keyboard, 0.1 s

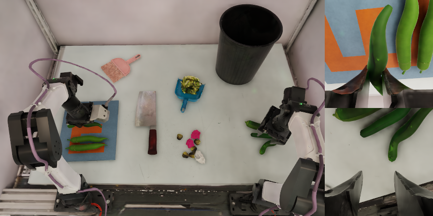R 361 869 391, 5 96 28, 82 12 -56, 46. L -336 902 468, 18 98 0, -7 1 -100, 15. Camera 968, -2 86 51, 100 2 0

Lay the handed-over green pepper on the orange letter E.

R> d2 f3 k1 e1 l1 L> w1 x15
